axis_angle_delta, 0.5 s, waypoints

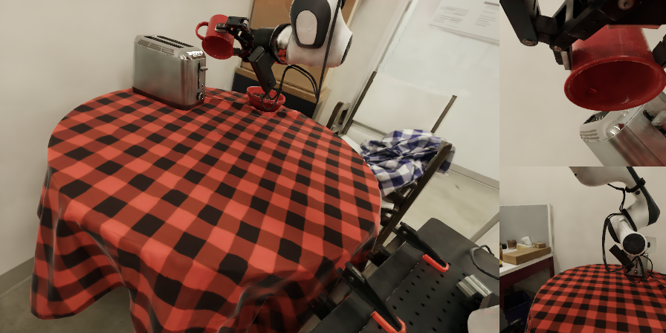R 816 -20 247, 90 39 -19, 18 -73 -66, 81. Camera 168 407 345, 59 -60 -54, -59 -77 22

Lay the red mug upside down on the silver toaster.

position: 7.8 0.9 0.6; rotation: -0.63 -0.78 0.05 39.0; gripper: 4.1
